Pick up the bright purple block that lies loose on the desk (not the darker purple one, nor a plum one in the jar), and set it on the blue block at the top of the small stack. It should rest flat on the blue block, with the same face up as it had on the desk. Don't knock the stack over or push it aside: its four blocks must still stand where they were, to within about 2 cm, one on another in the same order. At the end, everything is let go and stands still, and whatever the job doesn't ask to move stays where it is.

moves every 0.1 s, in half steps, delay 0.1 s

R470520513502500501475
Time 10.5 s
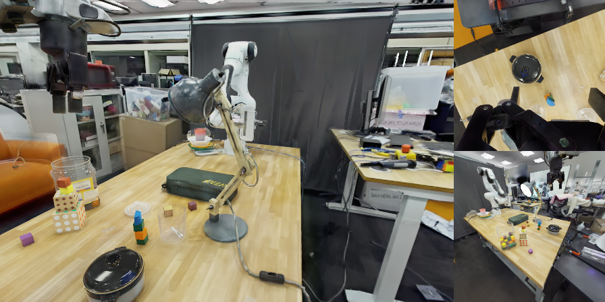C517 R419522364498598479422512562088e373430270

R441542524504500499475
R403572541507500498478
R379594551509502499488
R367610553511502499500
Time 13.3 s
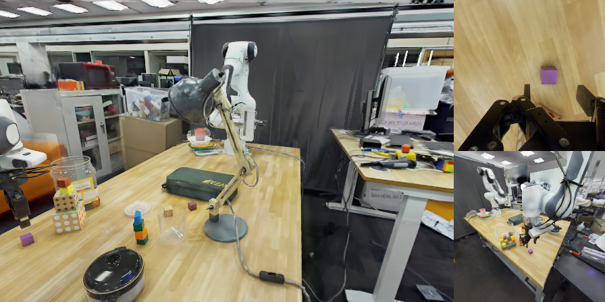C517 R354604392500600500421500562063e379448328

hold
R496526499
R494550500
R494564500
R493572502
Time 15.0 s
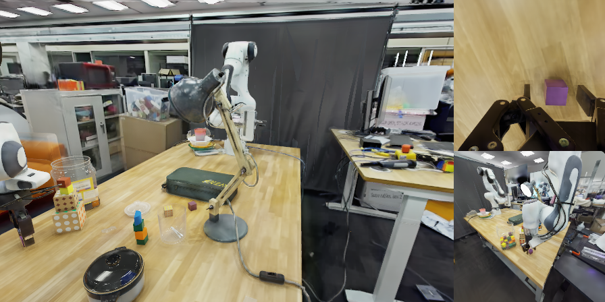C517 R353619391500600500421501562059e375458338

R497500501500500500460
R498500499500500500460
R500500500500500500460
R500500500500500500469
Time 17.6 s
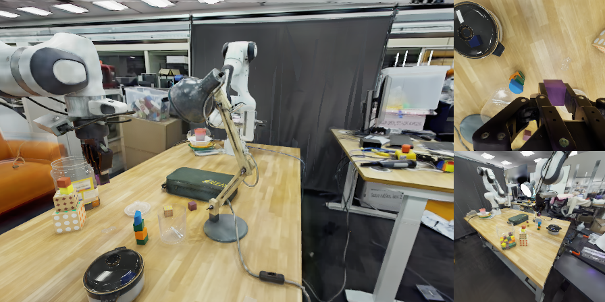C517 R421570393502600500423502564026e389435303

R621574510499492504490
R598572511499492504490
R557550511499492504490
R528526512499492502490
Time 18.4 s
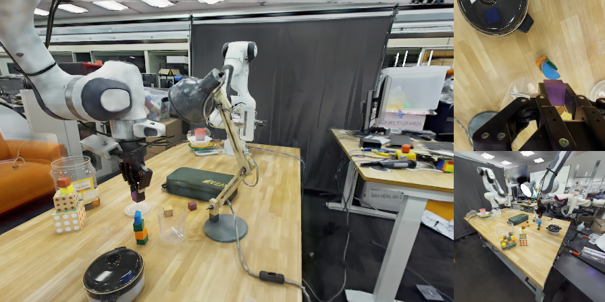C517 R438582394501600500423501563026e400441313

hold
hold
hold
R496498499
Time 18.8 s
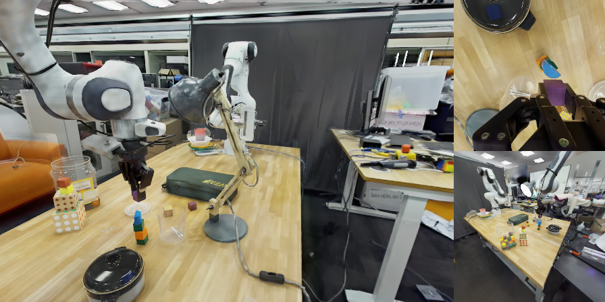C517 R439582394501600500421501561026e400441312

R496498499
R496498499
hold
hold
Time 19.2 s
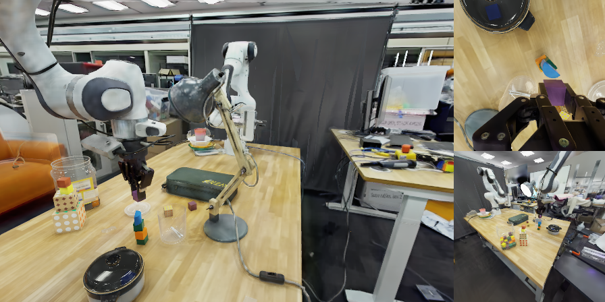C517 R439582394500600500421500561026e400441312

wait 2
R495516496
R490534492
R490546492
R489556494
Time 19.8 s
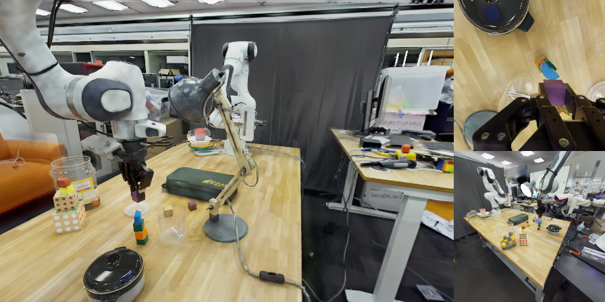C517 R438584393499600499421500561026e401442313

R494554498
R496548501
R499538502
R501530503
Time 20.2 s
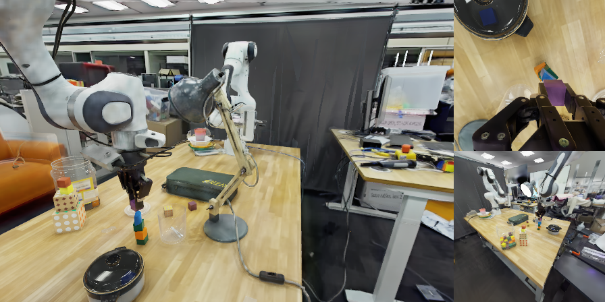C517 R437590393498600499421499561026e403444316

R501522503
R503516503
R503512503502500494490
R503510503502500494490
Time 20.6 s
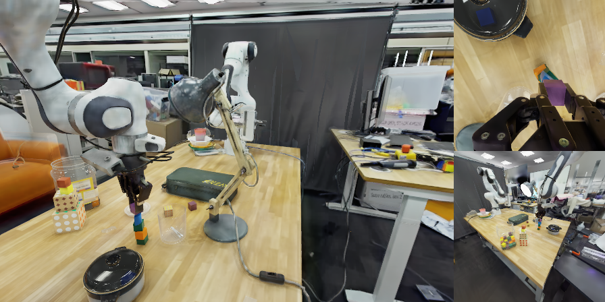C517 R437592393498600499421499561026e403445317

R503510503502500494490
R503510503
R504510501
R503508497
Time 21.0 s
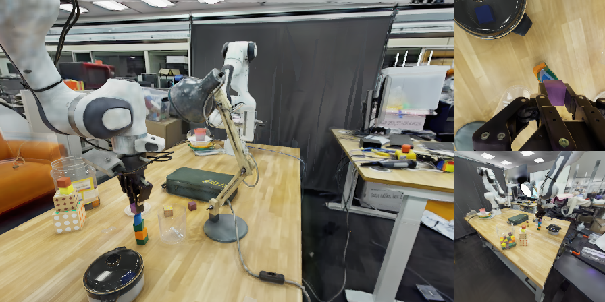C517 R437592394499600500420499561026e403445317

R501504496
R501500496
hold
hold
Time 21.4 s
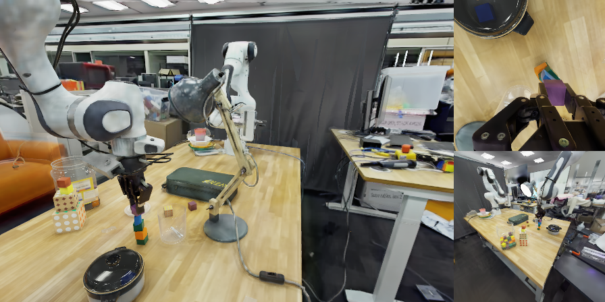C517 R437593393500600500421500561026e403446318

hold
hold
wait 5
R499498497500500500533
R499498497500500500533
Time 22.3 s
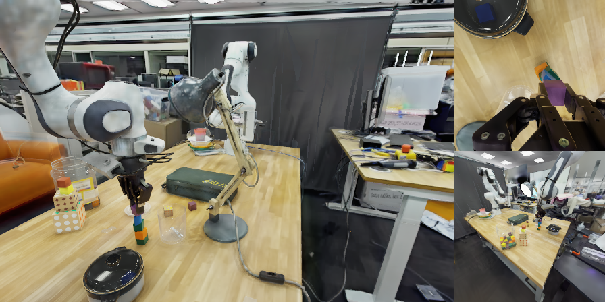C517 R437593393500600500421500561026e403445318

R501498498500500500533
R500498500500500500524
R500472500500500500515
R500448500500500500506
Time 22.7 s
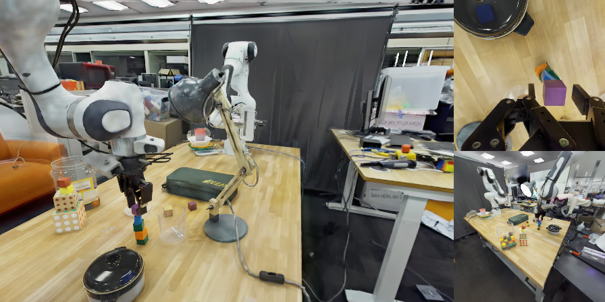C517 R437593393500600500421500561059e402444317

R499412497
R496384494
R492386493
R487398494
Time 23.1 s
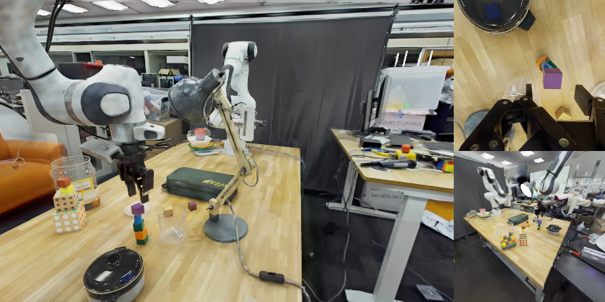C517 R439580394503600500421502561058e399441312

R486436493
R486470493497500508500
R485494495497500508500
R486506497499500508500
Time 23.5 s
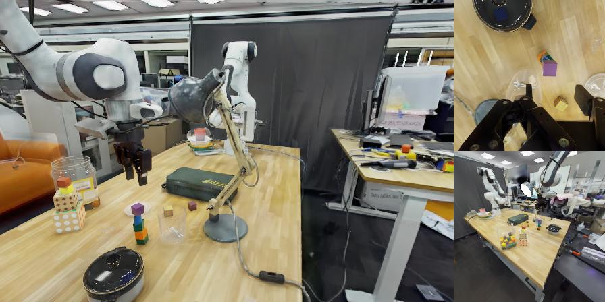C517 R439571393504600500421503562058e395437306

R487506500499500508500
R489504502499500508500
R492504504500498506500
R496502505
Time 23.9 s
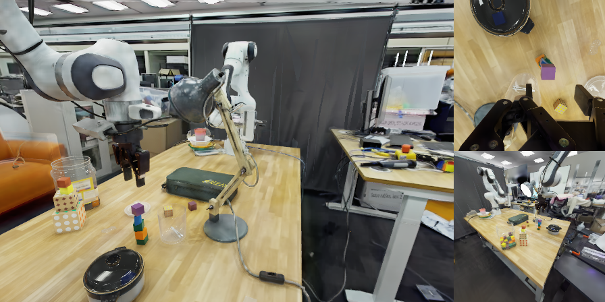C517 R437571393501600500422501562058e395437306

R501502504
R502502505
R502502505
R502502505
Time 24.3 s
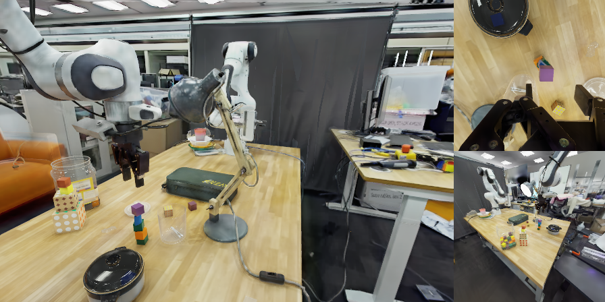C517 R437571392500600500421500562058e395437306

R502502507
R502502505
R502502505
hold
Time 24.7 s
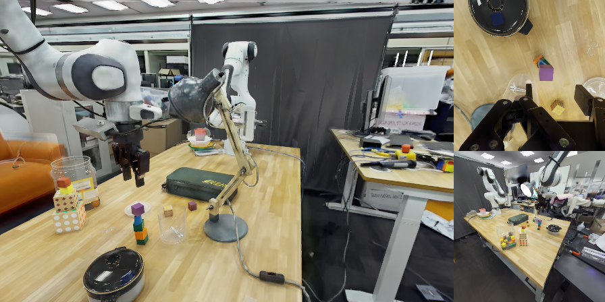C517 R437572393500600500421500561058e395437306

hold
hold
hold
hold
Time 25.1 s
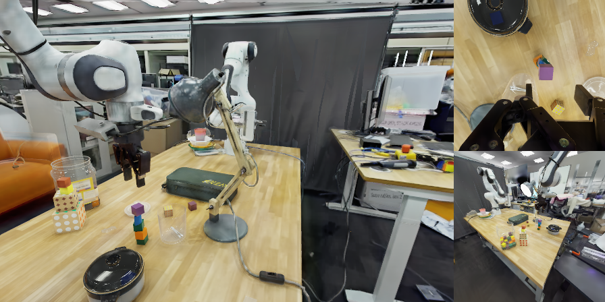C517 R437572393500600500421500561058e396437306

hold
hold
hold
hold
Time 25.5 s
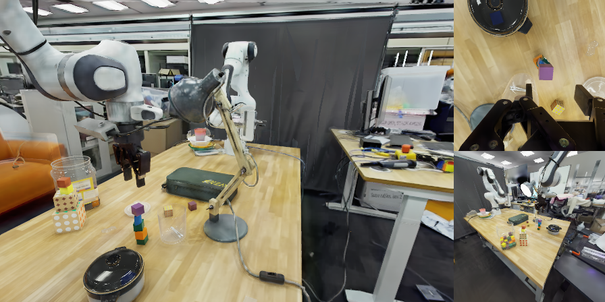C517 R437572393500600500421500561058e396437306

hold
hold
hold
hold
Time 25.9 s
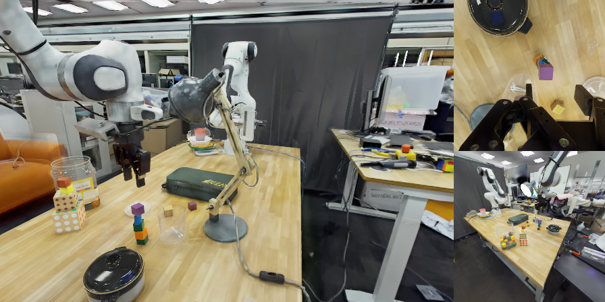C517 R437572393500600500421500561058e396437306

hold
hold
hold
hold
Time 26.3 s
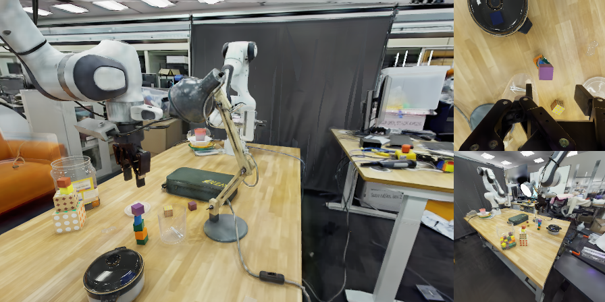C517 R437572393500600500421500561058e396437306

done
